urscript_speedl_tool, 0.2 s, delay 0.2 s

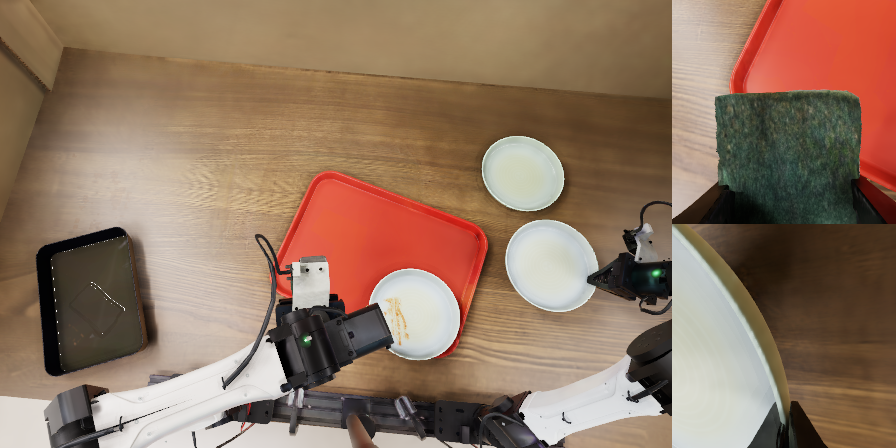R 516 853 163, -42 90 15, 85 44 -29, 3. L -37 740 103, -11 86 50, 99 6 11, 45. Camera 924, 1 95 31, 100 -1 0

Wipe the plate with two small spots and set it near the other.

speedl(in_tool([0.000, 0.015, 0.032, 0.00, 0.00, 0.00]), a=5) # right
rq_move(255) # right
speedl(in_tool([0.000, 0.000, 0.000, 0.00, 0.00, 0.00]), a=5) # left
rq_move(161) # left
